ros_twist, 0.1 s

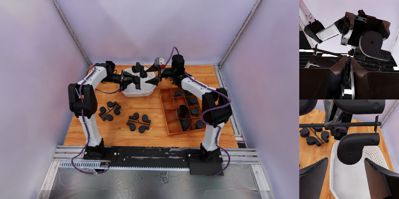R 413 37 243, 0 100 -7, 96 2 28, 67. L 379 102 259, -7 -98 -18, 99 -9 9, 4. Camera -110 -2 853, 51 3 -86, 2 -100 -2

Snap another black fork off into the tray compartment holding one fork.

right_twist: {linear: {x: -0.003, y: 0.021, z: 0.005}, angular: {x: 0.00, y: 0.00, z: 0.00}}
right_gripper: {position: 0.067}
left_twist: {linear: {x: 0.000, y: 0.000, z: 0.000}, angular: {x: 0.00, y: 0.00, z: 0.00}}
left_gripper: {position: 0.000}
